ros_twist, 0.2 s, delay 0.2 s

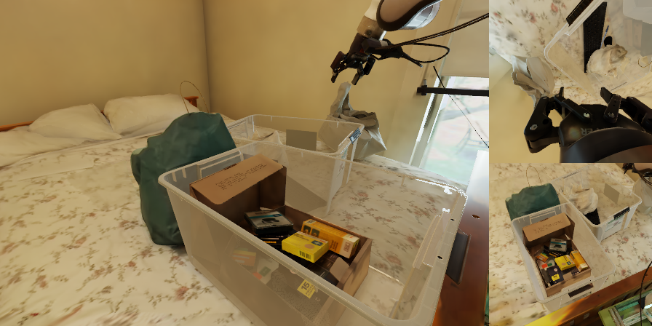R 623 -109 336, 40 -8 -91, 46 88 12, 88. Camera 168 783 441, 68 -60 -42, -66 -75 -1

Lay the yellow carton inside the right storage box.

twist: {linear: {x: -0.092, y: 0.216, z: -0.013}, angular: {x: 0.17, y: 0.26, z: -0.37}}
gripper: {position: 0.088}
